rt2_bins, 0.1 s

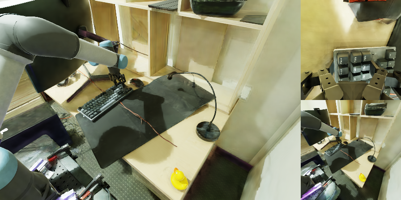R 696 240 27, 0 -23 -97, 1 -97 23, 66. Camera 106 -467 668, 61 45 -65, 60 -80 0

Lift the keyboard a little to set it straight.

0 128 128 130 128 128 128 177
